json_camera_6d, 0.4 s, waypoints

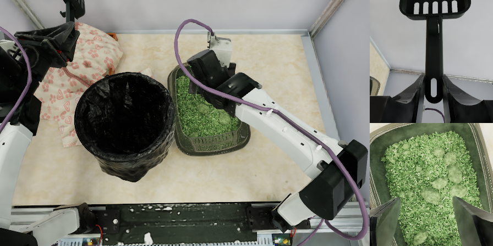R 74 -122 705, 4 -44 90, 99 11 1, 69. L -276 -225 539, 22 -89 41, -7 -43 -90, 21. Camera 789, 1 -35 -94
{"right": {"position": [0.074, -0.122, 0.705], "rotation": [0.105, -0.891, -0.442, 0.994, 0.110, 0.014], "gripper": 0.069}, "left": {"position": [-0.276, -0.225, 0.539], "rotation": [-0.973, -0.172, 0.154, -0.067, -0.429, -0.901], "gripper": 0.021}}

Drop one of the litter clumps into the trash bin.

{"right": {"position": [0.079, -0.124, 0.712], "rotation": [0.074, -0.891, -0.448, 0.993, 0.105, -0.045], "gripper": 0.069}, "left": {"position": [-0.281, -0.231, 0.531], "rotation": [-0.971, -0.206, 0.119, -0.031, -0.387, -0.922], "gripper": 0.000}}
